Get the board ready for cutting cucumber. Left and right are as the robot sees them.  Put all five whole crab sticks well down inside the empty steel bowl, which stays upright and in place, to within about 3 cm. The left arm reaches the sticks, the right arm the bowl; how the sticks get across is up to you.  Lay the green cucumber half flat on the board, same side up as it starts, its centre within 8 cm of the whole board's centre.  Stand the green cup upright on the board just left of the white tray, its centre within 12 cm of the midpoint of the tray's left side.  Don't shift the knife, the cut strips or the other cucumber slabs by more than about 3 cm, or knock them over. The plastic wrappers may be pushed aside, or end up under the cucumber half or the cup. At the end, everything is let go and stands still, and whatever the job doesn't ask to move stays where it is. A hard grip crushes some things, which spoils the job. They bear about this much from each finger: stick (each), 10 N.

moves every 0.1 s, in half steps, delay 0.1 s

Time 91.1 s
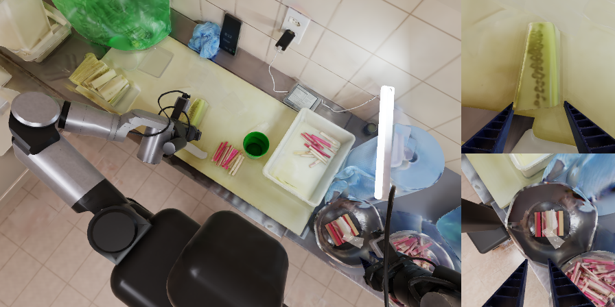C576 R597701223484594530589500546031e585630143 L464734330518586547594499466074e399633296

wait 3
L499476498
L499452498
L506420504
L505402502
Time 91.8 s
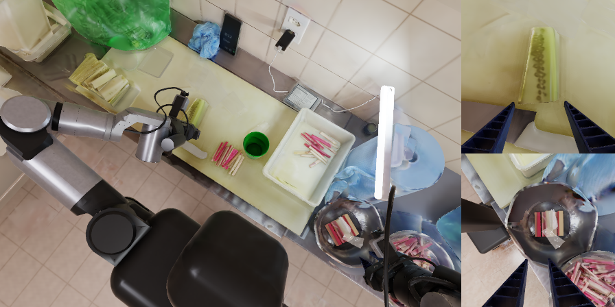C576 R597701223484594530589500546031e585630143 L464728329517587546594500467074e397632293

L507412505
L507430505
L504462503
L503486505
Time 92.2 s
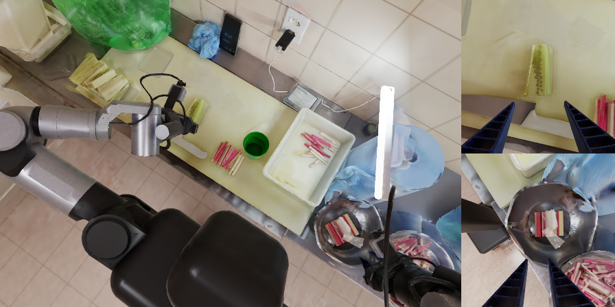C576 R597701223484594530589500546031e585630143 L464713329517587546594499466074e392631288

hold
hold
hold
hold
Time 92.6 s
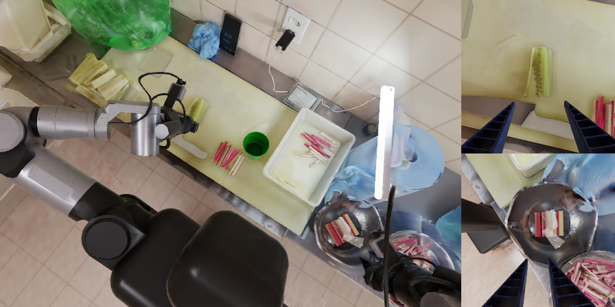C576 R597701223484594530589500546031e585630143 L465712329518587547594499466074e392631288

hold
hold
hold
hold
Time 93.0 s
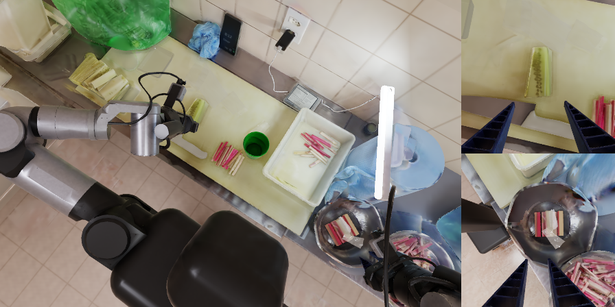C576 R597701223484594530589500546031e585630143 L465712329518587547594499466074e392631288

hold
hold
hold
hold
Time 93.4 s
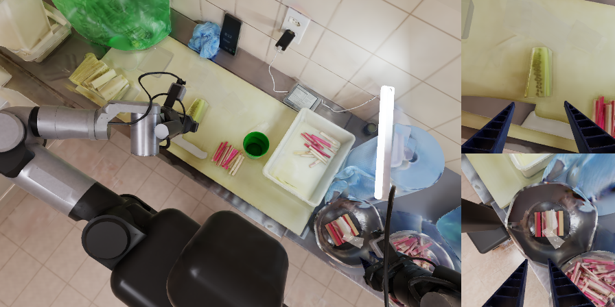C576 R597701223484594530589500546031e585630143 L465712329518587547594499466074e392631288

done
